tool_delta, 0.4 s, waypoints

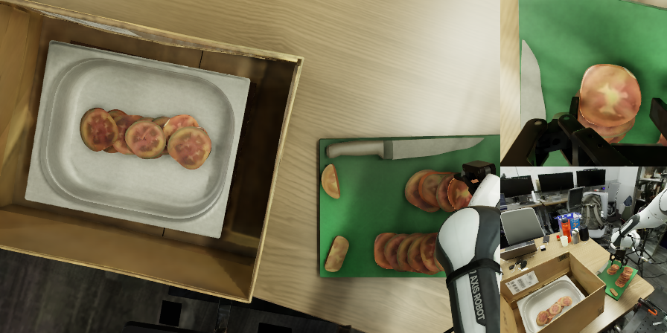R 288 1215 -198, -24 97 3, 20 8 -98, 68. Camera 1256, -6 99 -12, 100 6 0

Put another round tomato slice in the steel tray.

R506495506501501500501
